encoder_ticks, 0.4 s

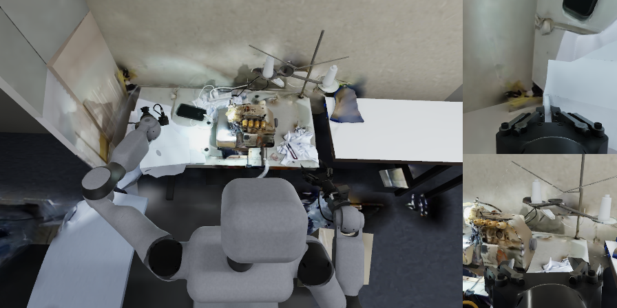R joints -98 63 72 135 37 -36 -25, 419 -327 324, 92 25 -29, 26 -96 0, 88. L joints 157 40 -109 -67 -8 36 16, 779 479 244, 78 34 -53, -54 -8 -84, 9. Camera -88 24 1335, 48 0 -88, 0 -100 0
933,2767,2864,3579,2475,1643,1764,88,3833,2505,811,1283,1963,2458,2225,9

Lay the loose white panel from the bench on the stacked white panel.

933,2767,2864,3579,2475,1643,1764,88,3887,2656,852,1541,1863,2391,2165,0
